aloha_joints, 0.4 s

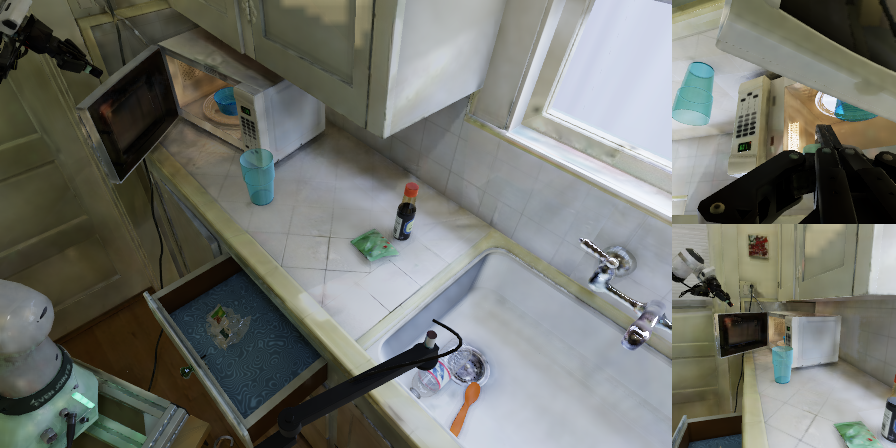R joints 10 14 36 -93 -52 96 102, 582 286 321, 45 -50 -74, 73 68 -2, 0. Camera -113 -658 827, 64 27 -72, 40 -92 1
[0.176, 0.240, 0.632, -1.616, -0.903, 1.681, 1.783, 0.00]

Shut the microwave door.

[0.303, 0.393, 0.635, -1.462, -0.909, 1.550, 1.931, 0.00]
